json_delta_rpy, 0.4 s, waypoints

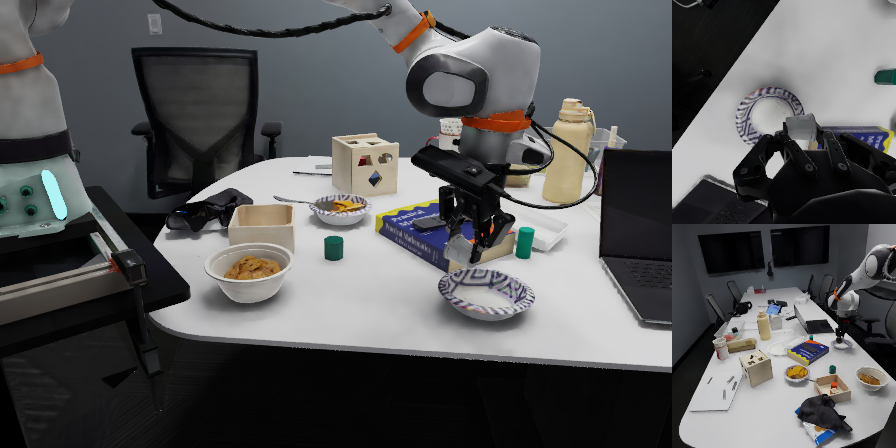R 553 -427 91, -1 13 -99, 1 99 13, 47. Camera -61 -921 449, 54 75 -38, 82 -58 0

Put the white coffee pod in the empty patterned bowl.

{"arm": {"position": {"x": 15.2, "y": -40.3, "z": -12.9}, "rotation": {"roll": 0.4, "pitch": -0.8, "yaw": -5.6}}}
